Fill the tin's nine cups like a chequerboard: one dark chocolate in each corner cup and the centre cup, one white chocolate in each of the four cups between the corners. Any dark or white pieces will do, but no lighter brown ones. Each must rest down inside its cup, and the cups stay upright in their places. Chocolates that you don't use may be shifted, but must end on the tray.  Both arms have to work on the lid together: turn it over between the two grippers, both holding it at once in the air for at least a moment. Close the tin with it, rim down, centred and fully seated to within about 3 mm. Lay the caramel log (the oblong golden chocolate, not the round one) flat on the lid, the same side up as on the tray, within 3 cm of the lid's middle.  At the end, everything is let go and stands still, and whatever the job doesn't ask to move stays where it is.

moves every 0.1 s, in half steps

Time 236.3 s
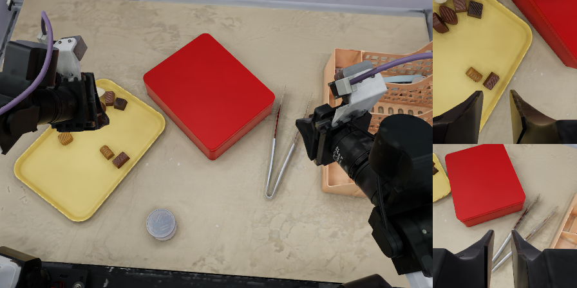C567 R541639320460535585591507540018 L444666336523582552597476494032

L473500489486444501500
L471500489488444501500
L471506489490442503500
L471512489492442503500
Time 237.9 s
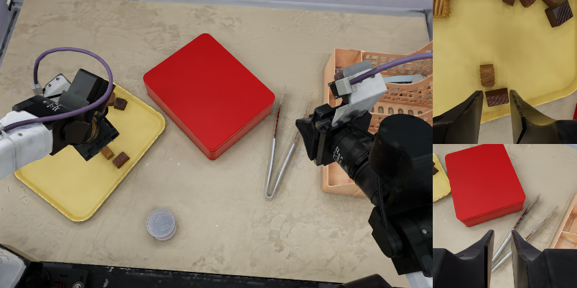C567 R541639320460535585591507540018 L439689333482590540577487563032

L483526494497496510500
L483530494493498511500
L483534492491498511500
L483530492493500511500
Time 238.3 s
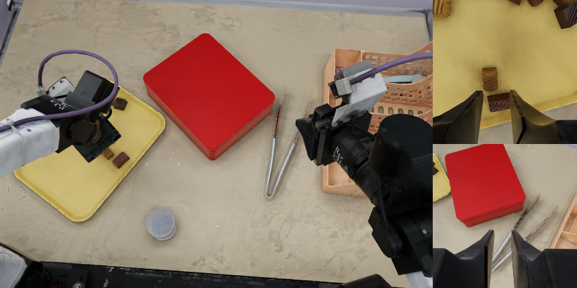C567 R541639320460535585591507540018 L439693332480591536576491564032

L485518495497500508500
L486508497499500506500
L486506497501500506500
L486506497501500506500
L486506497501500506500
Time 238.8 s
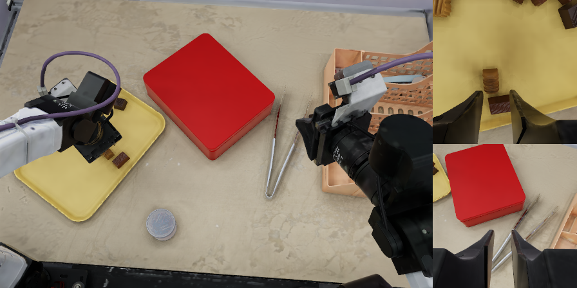C567 R541639320460535585591507540018 L439694332480591536576492564032

L486506497499500506500
L485506495499500506500
L487506495
L489506495
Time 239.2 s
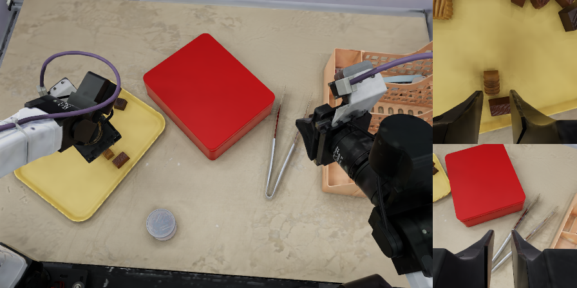C567 R541639320460535585591507540018 L438694333478591536576493564032

L491506493
L495504494
L498502496
hold
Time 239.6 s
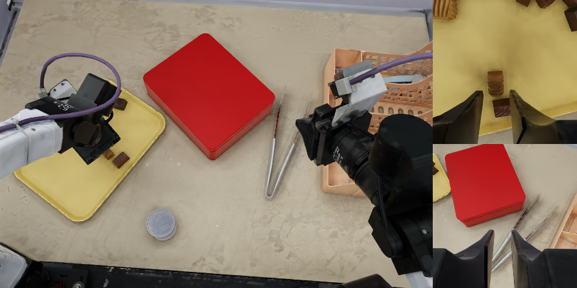C567 R541639320460535585591507540018 L437695332477591535577494564032

hold
L500508500498500502500
L502516500494500503500
L500520500492500505500
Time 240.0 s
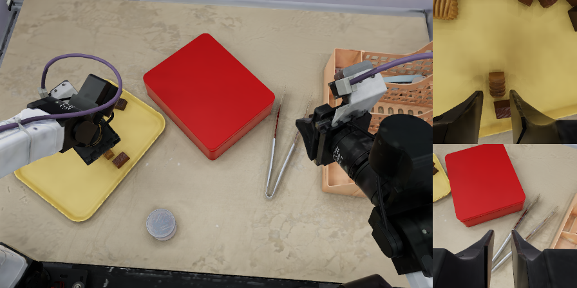C567 R541639320460535585591507540018 L437695332477591535577496564032

L500520502492498503500
L503508506
L505504508498498500500
L507506509
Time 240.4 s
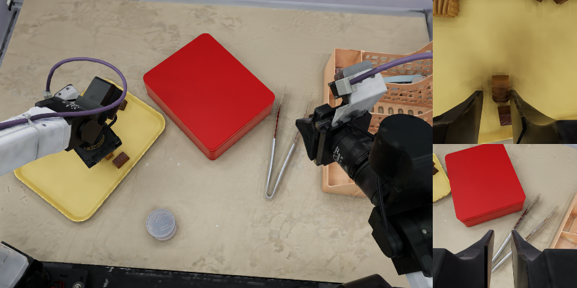C567 R541639320460535585591507540018 L436699330474592530577501564032

L507506509498500500500
L507500511
L507498513
L507498513
L507498513
L509498513
L509498513
L509498513
L507498513
L507494513
L507492513
L507492511
L507492511
L507492511
L507492513
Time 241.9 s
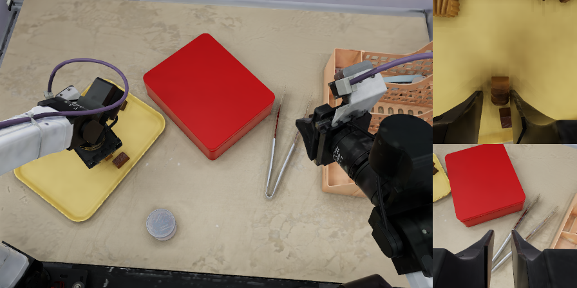C567 R541639320460535585591507540018 L436700330474592529577502564032

L507492513
L507492511
L507492507
L504494504
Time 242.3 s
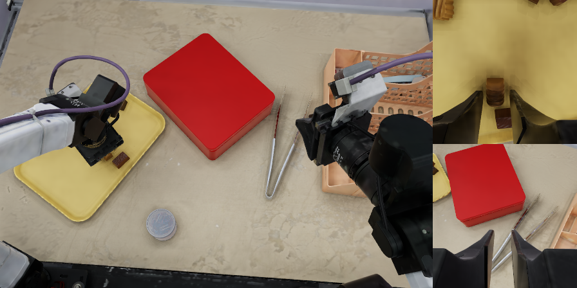C567 R541639320460535585591507540018 L437700332474592529577502564032

L502494502
hold
hold
L502498498502498498475
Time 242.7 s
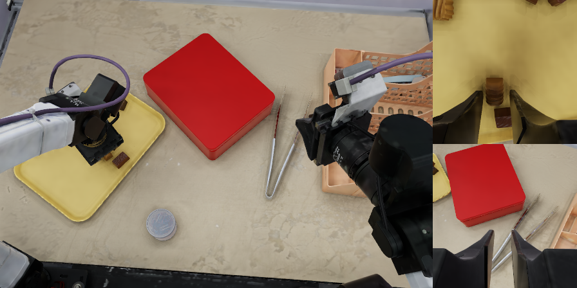C567 R541639320460535585591507540018 L437700332474592529577502564029

L502498500502498498475
L502498500502498498482
L500498500502500500489
L500498500502500500489
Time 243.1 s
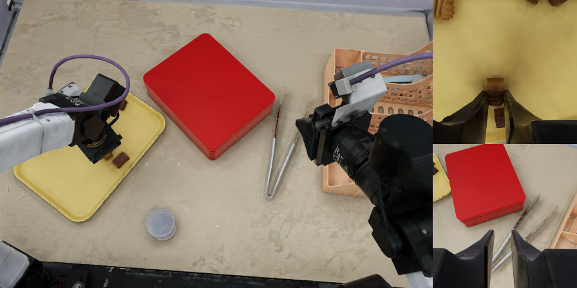C567 R541639320460535585591507540018 L437700332474592529577502564019

L500498500502500500489
L500472500512500495490
L500444500521500488490
L500406500521500488490
L500388498515502493490
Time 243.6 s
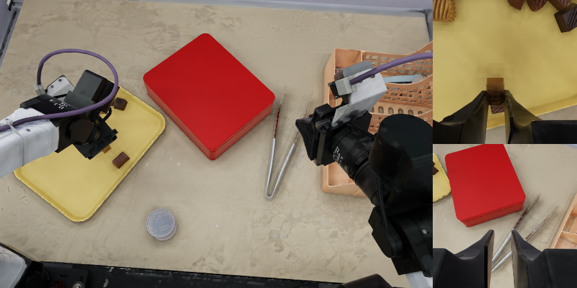C567 R541639320460535585591507540018 L438692333478590538577492564019

L518390502504510500490
L535392513496518502490
L554424521495528507490
L566460520491536509490
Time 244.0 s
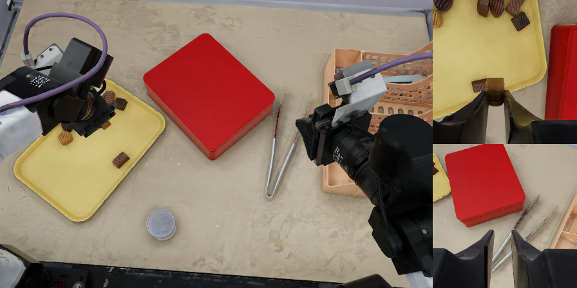C567 R541639320460535585591507540018 L444671339484587546579484559019

L559500512487536513490
L566516518487540513490
L573512527493542509490
L571504531496540504490
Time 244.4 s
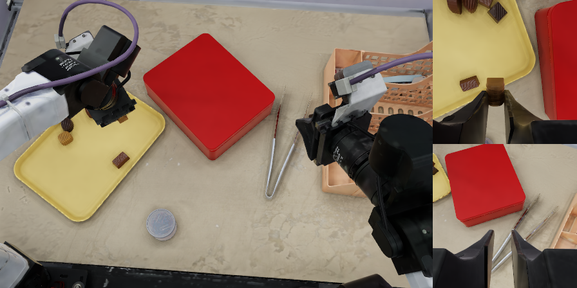C567 R541639320460535585591507540018 L453671342486588545588491546019

L580504535496542504490
L586504540498542504490
L582504540500540502490
L584508538498542502490
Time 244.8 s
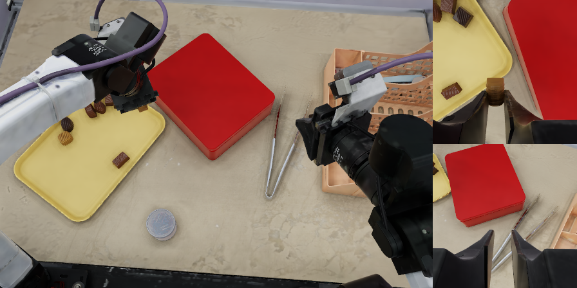C567 R541639320460535585591507540018 L463671348491588546595493531019

L586508538498544502490
L582504538500540502490
L588506538500544502490
L588508536498546504490
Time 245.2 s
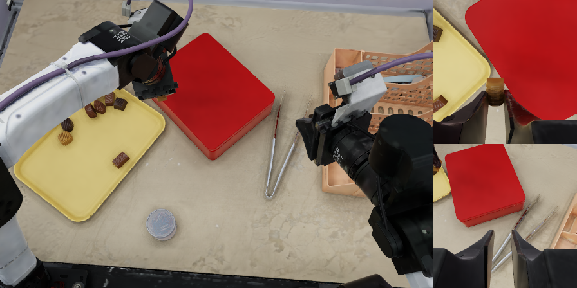C567 R541639320460535585591507540018 L474670355498588548599494516019

L582508534498542502490
L583512532496544504490
L581516527495544507490
L577514525497542506490
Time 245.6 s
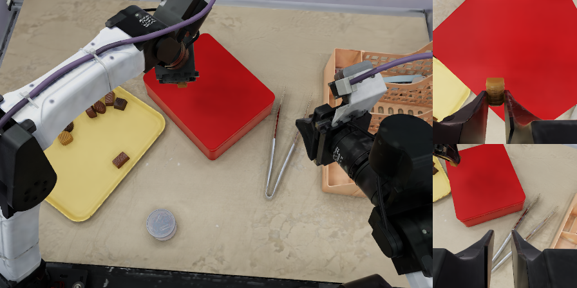C567 R541639320460535585591507540018 L485670362505587549600494499019

L570520520495538507490
L557526509493534507490
L549526507493530507490
L543528504492528505490
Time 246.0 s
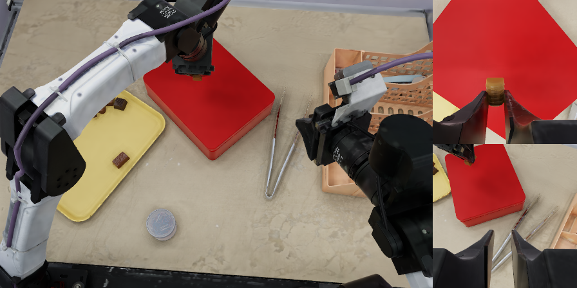C567 R541639320460535585591507540018 L493671366509588547599497487019

L534526499494524505490
L530526497494520505490
L524528494494516505490
L524530496494514503490
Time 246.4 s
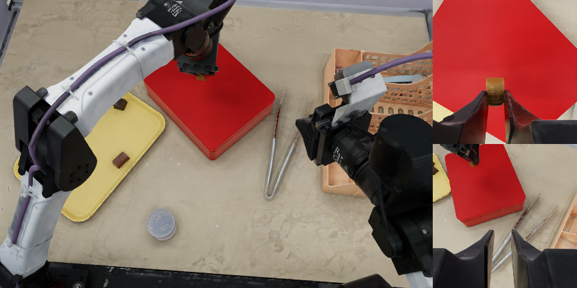C567 R541639320460535585591507540018 L495673367509588546598499483019

L522534494492514503490
L524536496492512503490
L522528498494512501490
L520522496496510500490
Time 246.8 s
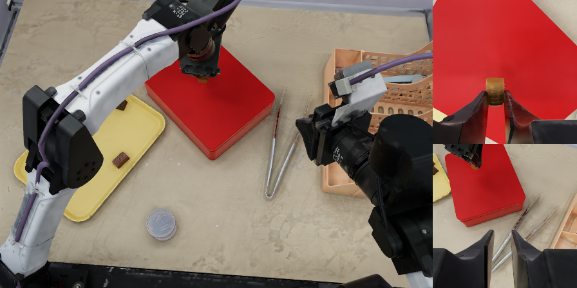C567 R541639320460535585591507540018 L495676367509589544598500481019

L517518492496510500490
L518514494498510500490
L518514494498510500490
L518514494498510498490
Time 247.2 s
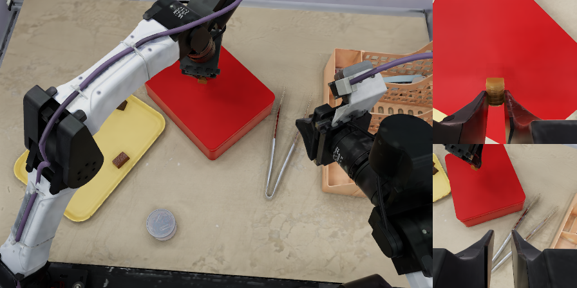C567 R541639320460535585591507540018 L495676367509590544598500480019

L518514494498508498490
L514510497498506498490
L508506501
L507502505
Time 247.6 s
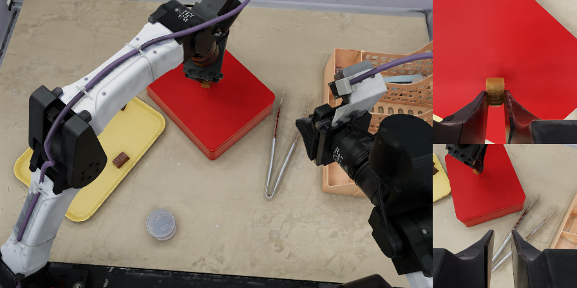C567 R541639320460535585591507540018 L497678366510591541597500477019

L503496506
L501492506
L500494504
L498494504
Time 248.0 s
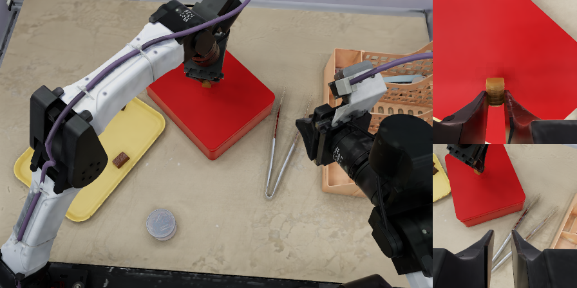C567 R541639320460535585591507540018 L498678366511590542597500476019

L498494502
L498496502
L498494502
L498496502
L498496500
L498496500
L498496500
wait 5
L498506500498500502490
L498514498
L500520498496500502490
L500524498
L498530496494500505490
L498536496495500507490
L498542496493500507490
L498542496493500507490
L496542496493500507490
L498538496493500507490
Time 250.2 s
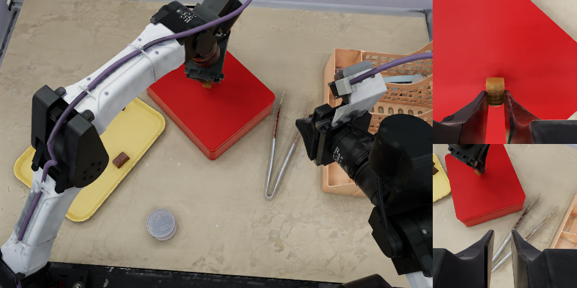C567 R541639320460535585591507540018 L498679366510590542597500476019

L498532496495500507490
L498532496494500505490
L496530496494500505490
L498526496494500505490
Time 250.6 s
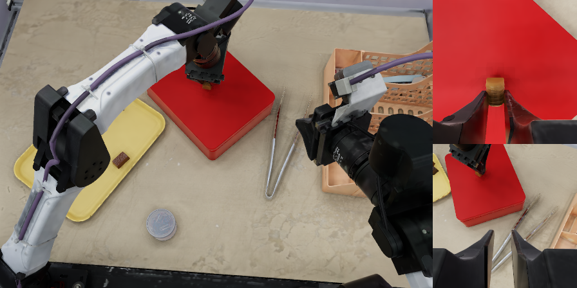C567 R541639320460535585591507540018 L498681366510591541597500476019

L498522496
L498514496
hold
L498496498
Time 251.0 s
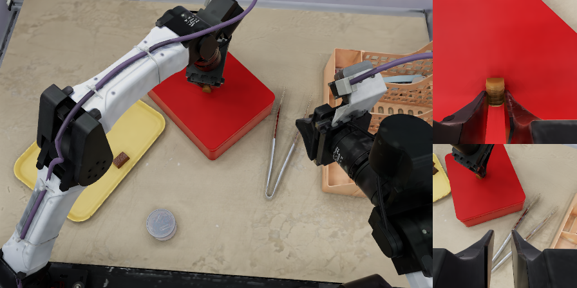C567 R541639320460535585591507540018 L498684366508592539597501476019

hold
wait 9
L500498500500500500516
L500498500500500500516
L500498500500500500514
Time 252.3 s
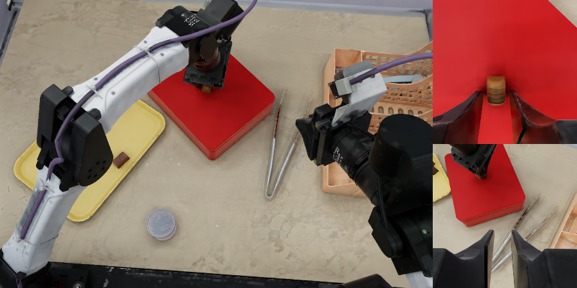C567 R541639320460535585591507540018 L497684365507592538597502476033

L502496504
L505496506
L505496506
L505498506
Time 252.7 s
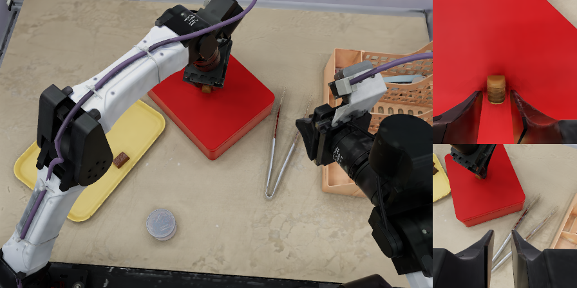C567 R541639320460535585591507540018 L497683365508592538597502476034

L502472504505500493500
L502444502511500491500
L500410498517500486500
L497374494522500482500
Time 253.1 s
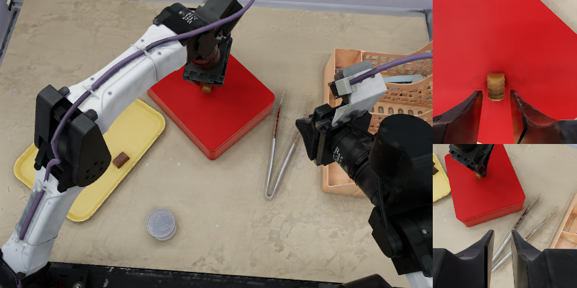C567 R541639320460535585591507540018 L497679365509591540597500476034

L482356480530500477500
L471358467534498477500
L466396459529498483500
L477424472527498487500
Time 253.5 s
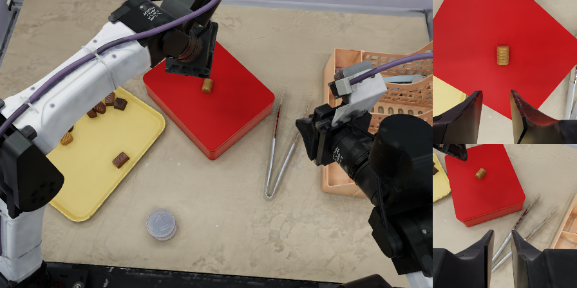C567 R541639320460535585591507540018 L492662360517585549597495476034

L491458485523498492500
L491488485516498497500
L491494487512498499500
L491486489514498499500
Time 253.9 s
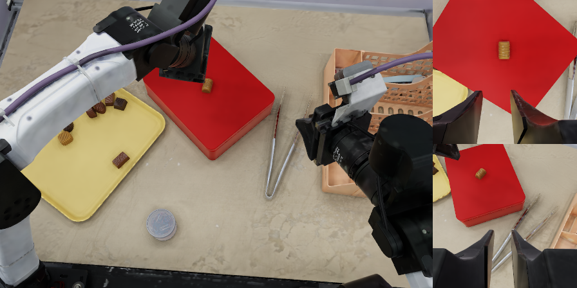C567 R541639320460535585591507540018 L490658357519582554597494476034

L491474491516498497500
L491472489516498497500
L491474489514498497500
L491478489512498497500
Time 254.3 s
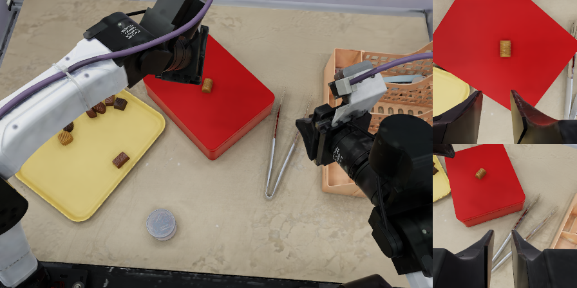C567 R541639320460535585591507540018 L489656356519579558597493476034

L493486493510498497500
L495492494508498499500
L498492496508498499500
L500494496508500499500
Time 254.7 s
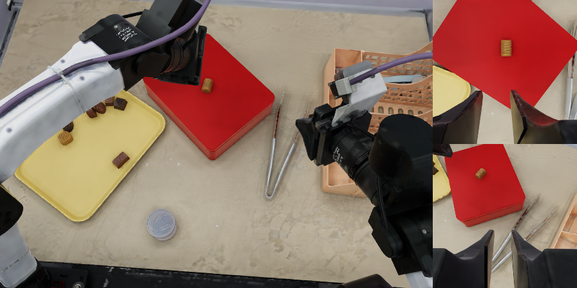C567 R541639320460535585591507540018 L488655355520579559597493477034

L500494496508500499500
L498494496506500499500
L500490498506500499500
L500488502
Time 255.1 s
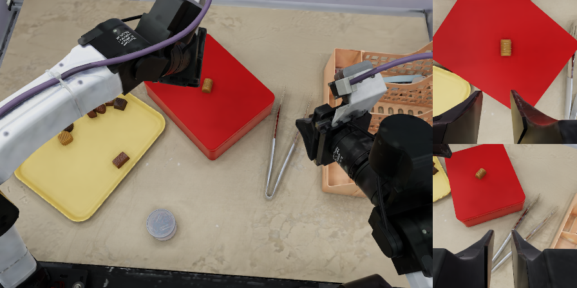C567 R541639320460535585591507540018 L488654355520577560597493476034

L498494502
hold
L498506498
L500506498
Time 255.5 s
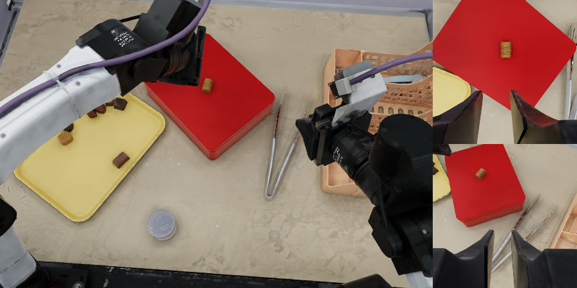C567 R541639320460535585591507540018 L488654355520576561597493477034

L500504500
hold
hold
hold
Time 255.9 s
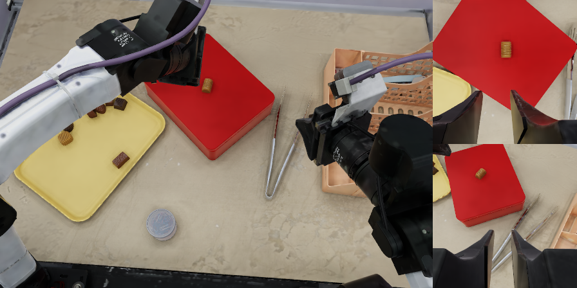C567 R541639320460535585591507540018 L488654355520577561597494476034

hold
hold
hold
hold
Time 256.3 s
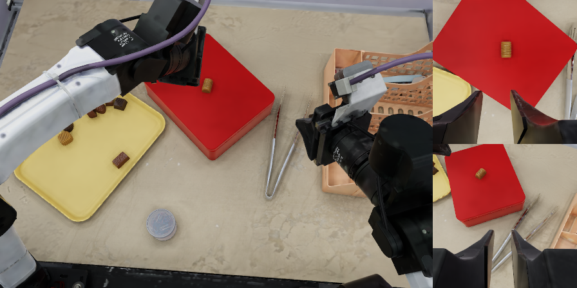C567 R541639320460535585591507540018 L488654355520577561597494476034

hold
hold
hold
hold
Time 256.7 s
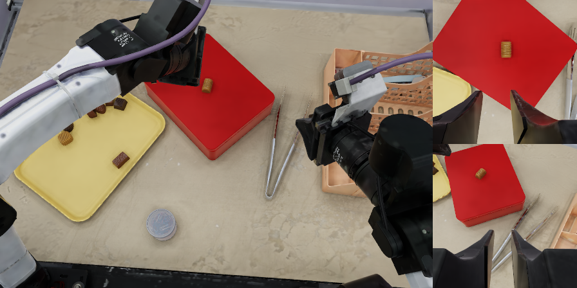C567 R541639320460535585591507540018 L488654355520577561597494476034

done
